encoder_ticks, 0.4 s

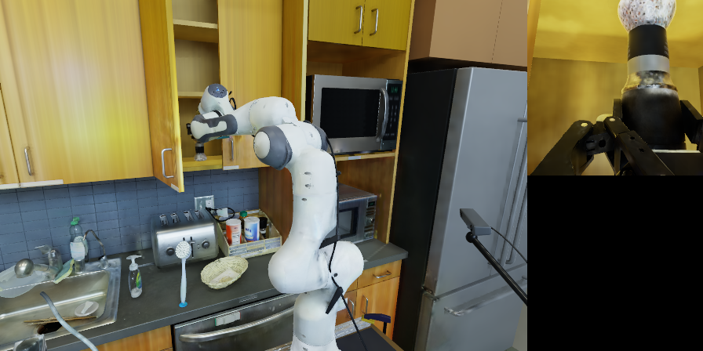R joints -5 7 16 -88 -18 151 16, 775 113 778, 85 3 -53, -5 100 -2, 56. Camera -545 410 899, 88 -42 -23, -43 -90 0
1988,2130,2227,1049,1848,3771,2226,56

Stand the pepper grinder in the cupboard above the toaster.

2000,2222,2226,1139,1829,3761,2244,15
